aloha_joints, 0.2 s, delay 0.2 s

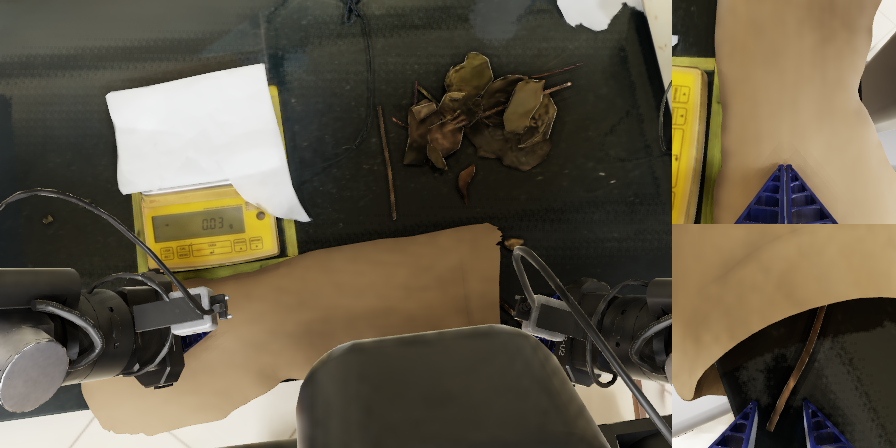R joints 34 -57 -11 -146 -71 67 -135, 165 -223 12, 19 49 -85, 94 -35 0, 31. L joints 46 120 24 -142 113 22 144, 210 165 80, 4 -57 -82, -100 -7 0, 3. Camera 135 25 991, 19 -2 -98, -13 -99 0
[0.808, 2.088, 0.427, -2.483, 1.966, 0.379, 2.514, 0.03, 0.600, -0.994, -0.197, -2.551, -1.243, 1.168, -2.355, 0.30]

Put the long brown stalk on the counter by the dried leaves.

[0.803, 2.089, 0.420, -2.480, 1.965, 0.384, 2.514, 0.02, 0.600, -0.994, -0.197, -2.551, -1.243, 1.168, -2.355, 0.24]
